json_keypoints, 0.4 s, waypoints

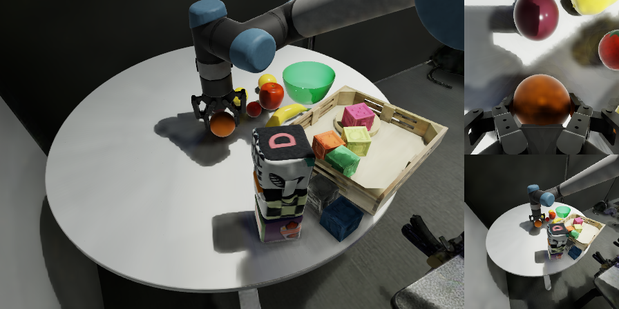R 719 353 39, 0 0 -100, -32 -95 0, 64. Camera 134 550 547, 66 -24 -72, -42 -91 -8
{"arm": {"points": [719.4, 353.5, 159.0, 732.6, 392.8, 38.8, 705.4, 313.7, 39.1]}}

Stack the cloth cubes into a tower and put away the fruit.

{"arm": {"points": [704.7, 331.5, 228.8, 711.8, 351.2, 108.7, 697.7, 309.9, 109.0]}}
